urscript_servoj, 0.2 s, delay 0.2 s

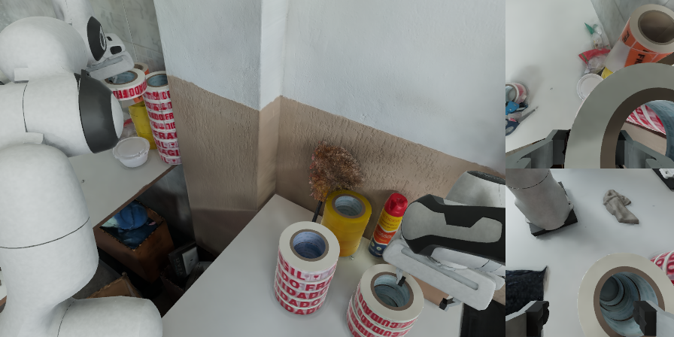R joints 10 -21 -6 -160 6 123 -113, 306 -266 219, -27 10 -96, 37 93 0, 77. L joints 20 22 11 -84 -5 120 25, 630 659 410, 22 12 -97, 77 -63 10, 35. Camera -126 -6 873, 73 19 -66, 26 -97 0
servoj([0.1711, -0.3749, -0.1095, -2.7919, 0.1032, 2.1506, -1.9679]) # right
rq_move(4) # right
servoj([0.3531, 0.3802, 0.1931, -1.4730, -0.0878, 2.1023, 0.4421]) # left
rq_move(141) # left

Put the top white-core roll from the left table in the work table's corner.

rq_move(0) # right
servoj([0.2192, 0.0965, 0.1532, -2.0331, 0.0455, 2.3580, 0.3480]) # left
rq_move(255) # left
